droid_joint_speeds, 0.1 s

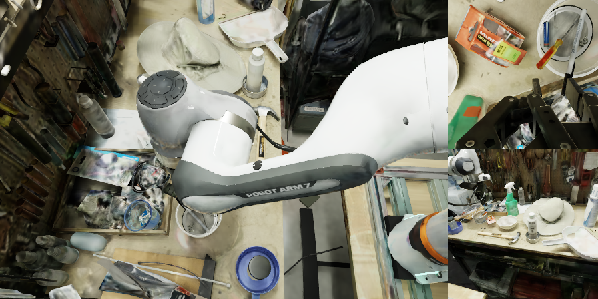R joints 3 15 -11 -108 4 125 8, 618 -72 140, 1 2 -100, 31 95 2, 34. Camera 508 162 790, 4 -45 -89, -100 -8 -1

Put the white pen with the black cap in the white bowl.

[0.06, 0.08, -0.02, 0.13, -0.01, -0.06, 0.38, 0.61]
